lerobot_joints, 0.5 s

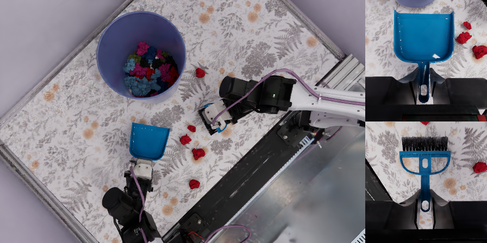R joints 33 80 62 -54 -15 -38, 217 -133 119, 11 38 -92, 96 -28 0, 18. L joints -5 68 39 -20 35 36, 285 201 109, 49 -62 -61, -80 -60 -4, 21. Camera 271 37 970, 3 -3 -100, -70 -72 0
{"right_j1.pos": 33.3, "right_j2.pos": 80.3, "right_j3.pos": 62.1, "right_j4.pos": -53.9, "right_j5.pos": -15.2, "right_j6.pos": -37.8, "right_grip.pos": 21, "left_j1.pos": -5.4, "left_j2.pos": 67.8, "left_j3.pos": 38.9, "left_j4.pos": -19.6, "left_j5.pos": 34.8, "left_j6.pos": 35.6, "left_grip.pos": 24}

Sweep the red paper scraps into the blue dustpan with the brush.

{"right_j1.pos": 48.7, "right_j2.pos": 91.7, "right_j3.pos": 77.8, "right_j4.pos": -59.4, "right_j5.pos": -11.6, "right_j6.pos": -33.5, "right_grip.pos": 0, "left_j1.pos": 7.2, "left_j2.pos": 55.6, "left_j3.pos": 29.5, "left_j4.pos": -25.9, "left_j5.pos": 39.4, "left_j6.pos": 39.1, "left_grip.pos": 0}
